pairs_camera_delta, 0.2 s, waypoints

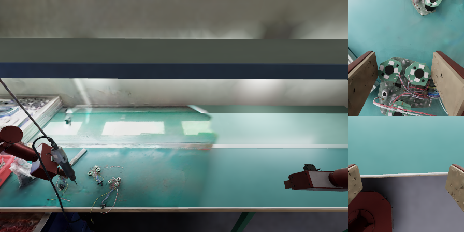R 422 231 555, 1 46 89, 100 3 -2, 74. L -486 246 755, 40 58 71, 46 54 -70, 44. Base. Camera 708, 0 -79 -61

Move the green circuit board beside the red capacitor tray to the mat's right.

R: rotation rx=+0.0 ry=-0.1 rz=+0.0 | L: position x=-20 y=-33 z=-12 rotation rx=+1.6 ry=-1.4 rz=-4.0 grip=-44 | base forward=+0 left=+0 turn_left=+0.0
